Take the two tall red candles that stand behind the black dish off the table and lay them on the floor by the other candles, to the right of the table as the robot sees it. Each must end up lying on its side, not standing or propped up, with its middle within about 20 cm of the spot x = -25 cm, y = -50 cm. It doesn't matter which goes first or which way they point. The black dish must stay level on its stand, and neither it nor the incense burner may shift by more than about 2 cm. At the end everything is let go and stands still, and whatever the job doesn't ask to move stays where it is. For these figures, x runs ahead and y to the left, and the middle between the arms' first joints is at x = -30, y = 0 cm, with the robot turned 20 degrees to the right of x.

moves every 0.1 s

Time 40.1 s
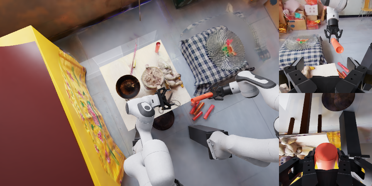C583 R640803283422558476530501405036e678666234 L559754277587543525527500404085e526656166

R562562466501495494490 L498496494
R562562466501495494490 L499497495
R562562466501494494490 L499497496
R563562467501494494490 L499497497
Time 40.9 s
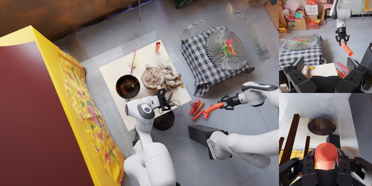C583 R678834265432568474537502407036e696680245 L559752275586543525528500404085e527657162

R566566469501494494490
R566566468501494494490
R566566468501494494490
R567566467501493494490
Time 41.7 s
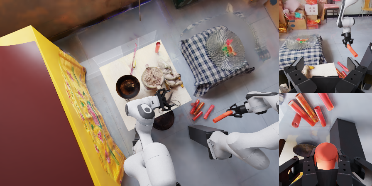C583 R714867248442577474543502410036e716706250 L559753275586544525528500404085e528657162

R553583474502493490490
R549588476503493489490
R542593479504494488490
R537596481505494487490
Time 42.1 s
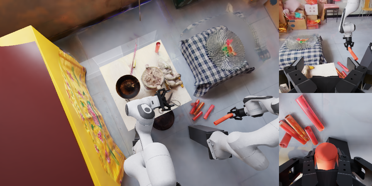C583 R726885243450583476546501411036e722722250 L559753275586544525528500404085e528657162

R530599486506494485490
R523600491507495485490
R517595496507496485490
R513589499507496486490
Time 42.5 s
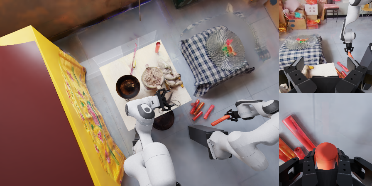C583 R733913239464591480549500413036e726746246 L559753275586544525528500404085e527657163

R512577501506497487490
R511567502506497488490
R511554502505497490490
R511544502504498492490
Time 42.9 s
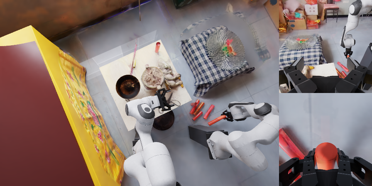C583 R734930238472595484550500413036e724762243 L559753275587544525528500404085e527657163

R511533502503498493490
R510525502503498494490
R509517502502498495490e498517490
R507512502502498496490
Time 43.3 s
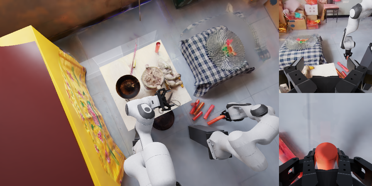C583 R735936239475596486551500414036e723768240 L559753275587543525528500404085e527657163

R506508500501499497490
R505506500
R504506500
R503506501
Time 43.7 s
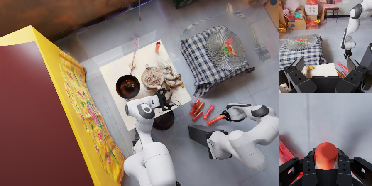C583 R736937239476596487551501414036e723769239 L559753275587543525528500404085e527657163

R502506500
R501505500
R499503498
R496503496
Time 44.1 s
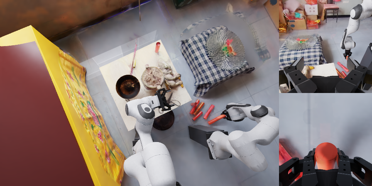C583 R738937240478597487551500414036e723770239 L559753275587543525528500404085e527657163

R494503495
R494503494
R494503494
R494503495
R494502495
R495502495
R495502495
R496502496
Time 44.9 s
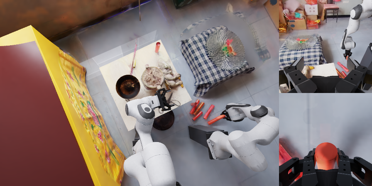C583 R737938240478597487551500414036e723770239 L559753275587543525528500404085e527657163

R497501497
R497501497
R497501497
R497501497
R497501497
R497501498
R497501498
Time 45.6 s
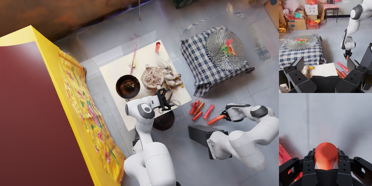C583 R737938239478597487551500414036e723770238 L559753275587543525528500404085e527657163

R498500498
R499500499500500500519
R499500499500500500519
R500499500500500500519
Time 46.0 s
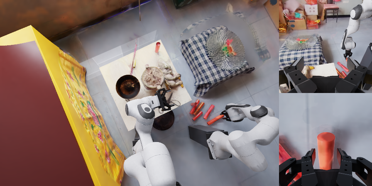C583 R736938239478597486551500414048e723770238 L559753275587543525528500404085e527657163

R500499500500500500512
hold
R502499501
R503499502
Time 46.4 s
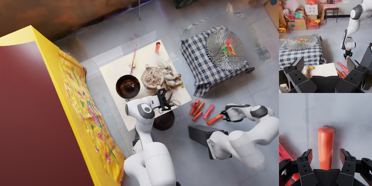C583 R736938238477596486551500414055e723770238 L559753275587543525528500404085e527657163

R503499502
R503499502
R503499502
R503499502
R503499502
R503493502500500500530
R503486502500500500530
R503472502500500499526
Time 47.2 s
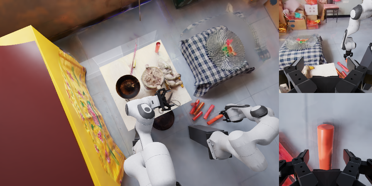C583 R733938237476596485551500414072e723769238 L559753275587543525528500404085e527657163

R509456506501500498517
R516435512502500498509
R518418516
R518415517
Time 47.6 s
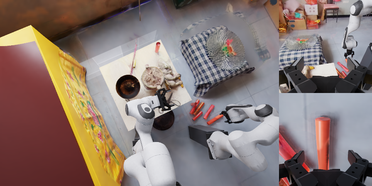C583 R733929235477596484551498414085e726761240 L559753275587543525528500404085e527657163

R515418516
R511432514
R508445513503499499500
R507460512503499499500
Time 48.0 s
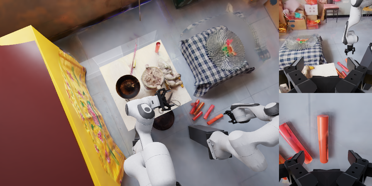C583 R734914236476596484551498414085e729747242 L559753275587543525528500404085e527657163

R508472512503499499500
R510479513503499498500
R512483514504499498500
R513484514504499498500
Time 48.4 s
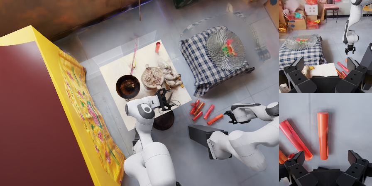C583 R733912235476596483551498414085e729744242 L559753275587543525528500404085e527657163

R513484515504499498500
R512485513503499498500
R508488509
R503493504
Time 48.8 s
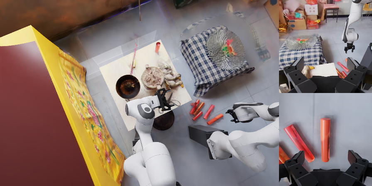C583 R737908239478597486552500414085e730740242 L559753275587544525528500404085e527657163

hold
R497502498
R498504498
R500504499
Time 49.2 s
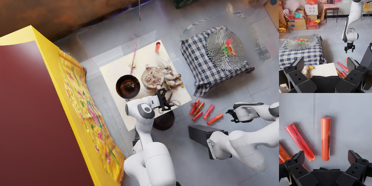C583 R736907239478596486552500414085e730739242 L559753275587544525528500404085e527657163

R501504500
R501504501
R501504501
R501504501
R501504501
R502504501
R502503501
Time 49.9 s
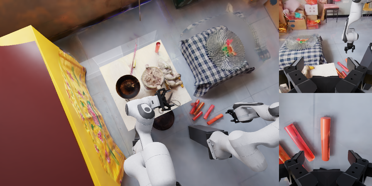C583 R736907239478597486552500414085e730740242 L559753275587544525528500404085e527657163

R502502501
hold
hold
hold
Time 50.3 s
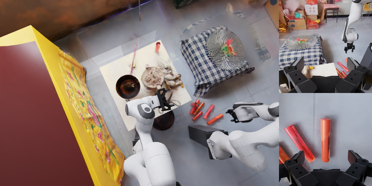C583 R736908239478597486552500414085e730740242 L559753275586544525528500404085e527657163

hold
hold
hold
hold
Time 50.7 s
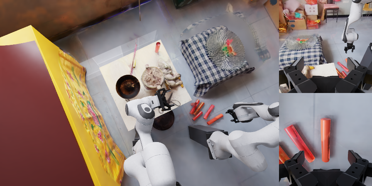C583 R736908239478597487552500414085e730740242 L559753275586544525528500404085e527657163

hold
hold
hold
hold
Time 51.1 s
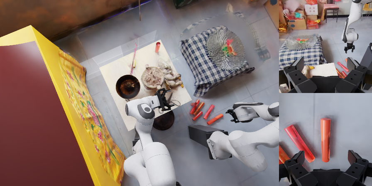C583 R736908239478597487552500414085e730740242 L559753275586544525528500404085e527657163

hold
hold
hold
hold
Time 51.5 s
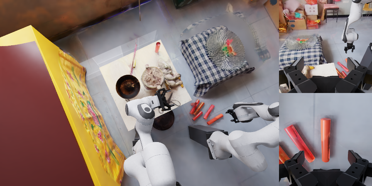C583 R736908239478597487552500414085e730740242 L559753275586544525528500404085e527657163

done
